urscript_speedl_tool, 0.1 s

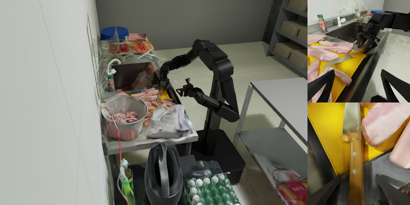R 74 1113 1764, -15 84 -52, -96 0 27, 58. L 214 991 1564, -64 23 73, 75 -1 66, 79. Camera 1325, 0 59 81, 100 0 0

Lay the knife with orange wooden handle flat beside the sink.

speedl(in_tool([-0.004, 0.003, -0.004, 0.00, 0.00, 0.00]), a=5) # right
rq_move(116) # right
speedl(in_tool([0.000, 0.000, 0.000, 0.00, 0.00, 0.00]), a=5) # left
rq_move(51) # left
